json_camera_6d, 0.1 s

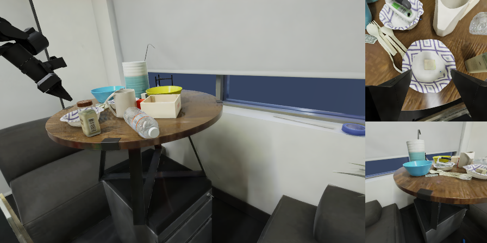R -405 -88 629, 49 64 59, 59 26 -77, 66. Camera 230, -5 -93 -36
{"arm": {"position": [-0.405, -0.088, 0.629], "rotation": [0.640, -0.728, 0.246, 0.589, 0.259, -0.765], "gripper": 0.066}}

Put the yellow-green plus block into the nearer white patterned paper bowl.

{"arm": {"position": [-0.411, -0.129, 0.609], "rotation": [0.639, -0.730, 0.242, 0.590, 0.264, -0.763], "gripper": 0.086}}
